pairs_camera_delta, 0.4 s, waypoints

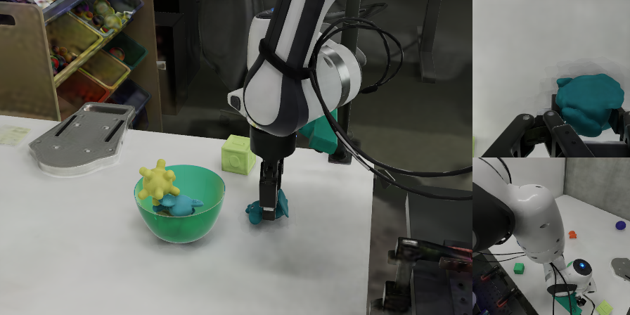R 60 84 1046, 0 85 52, -15 51 -84, 51. Camera 646, 0 -85 -52

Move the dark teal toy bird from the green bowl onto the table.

position x=+1 y=-3 z=-3 grip=+37
